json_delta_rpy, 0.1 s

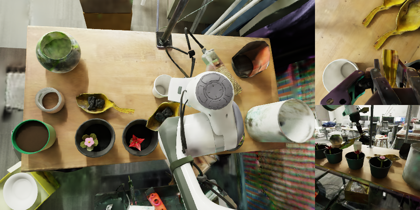R 590 -60 200, 19 -28 -94, -81 -58 1, 27. Camera 444 211 842, 16 -21 -97, -2 -98 21

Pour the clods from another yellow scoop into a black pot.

{"arm": {"position": {"x": -2.6, "y": 2.4, "z": 5.0}, "rotation": {"roll": -1.4, "pitch": -1.5, "yaw": -0.1}, "grip": 0.00}}
